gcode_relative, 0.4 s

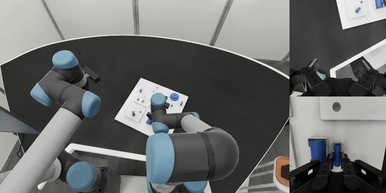R 334 -96 41, -1 0 -100, -44 -90 1, 14. L 328 246 327, 0 0 -100, -67 -75 0, 85. Camera -84 -46 1051, 52 2 -86, 2 -100 -2

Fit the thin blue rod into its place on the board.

T1 G91 G1 X0.0 Y0.0 Z0.0 A0.0 B0.0 C-0.4 S28.8
